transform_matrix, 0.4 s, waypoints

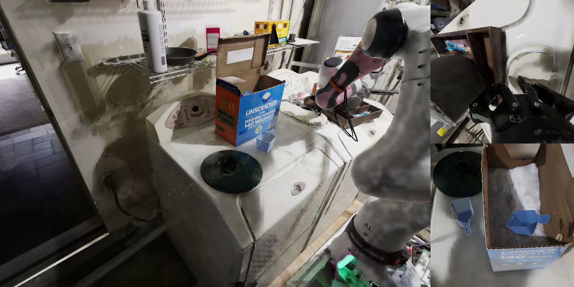R 480 -551 59, 14 -50 -85, 26 85 -46, 40. Camera 1 537 564, 65 -49 -58, -59 -80 2
matrix: -0.956 0.255 0.144 0.480 0.152 0.852 -0.501 -0.551 -0.251 -0.457 -0.853 0.059; gripper: 0.040

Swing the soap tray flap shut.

matrix: -0.959 0.243 0.143 0.483 0.144 0.858 -0.493 -0.551 -0.242 -0.452 -0.858 0.047; gripper: 0.039
